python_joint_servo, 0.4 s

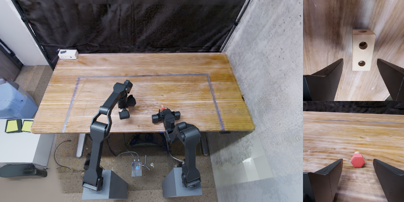R joints 16 120 33 68 9 3, 438 -147 22, 94 12 -32, 13 -99 1, 51. L joints -18 137 119 -76 -7 58, 430 136 35, -4 14 -99, -97 -23 0, 54. Camera -82 -25 980, 53 -4 -85, -4 -100 2
right.servo_j([0.287, 2.087, 0.572, 1.183, 0.159, 0.044])
right.gripper.move(0.051)
left.servo_j([-0.312, 2.386, 2.069, -1.333, -0.123, 1.021])
left.gripper.move(0.054)

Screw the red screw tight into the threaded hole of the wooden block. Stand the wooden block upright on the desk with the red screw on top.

right.servo_j([0.277, 2.118, 0.597, 1.192, 0.133, 0.036])
right.gripper.move(0.042)
left.servo_j([-0.311, 2.378, 2.025, -1.290, -0.126, 1.029])
left.gripper.move(0.046)
